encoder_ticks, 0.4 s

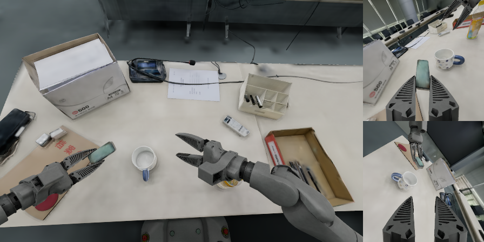R joints -37 -48 -37 -119 -14 -13 36, 530 32 180, 49 70 -52, 73 0 68, 74. L joints 69 59 -9 -87 -20 -4 -50, 518 361 116, 59 -54 -60, -79 -55 -28, 46. Camera 365 63 760, 42 -7 -91, -6 -100 5
1631,1497,1624,691,1894,1903,2455,74,2827,2719,1949,1058,1826,2004,1477,46

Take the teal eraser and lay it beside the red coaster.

1631,1497,1624,691,1894,1903,2455,75,2813,2726,1936,1127,1786,2061,1440,30
